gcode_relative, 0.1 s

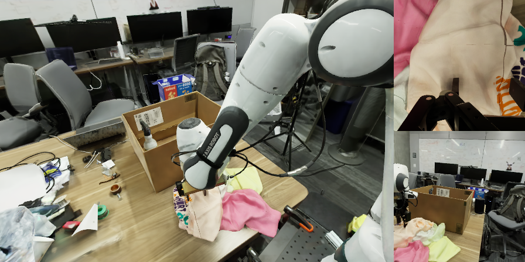R 487 138 103, -1 1 -100, 37 93 0, 62. Camera 98 399 754, 65 -48 -58, -63 -77 -6

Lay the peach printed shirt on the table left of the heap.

G91 G1 X-0.1 Y-0.1 Z-6.1 A0.0 B0.0 C0.0 S62.0
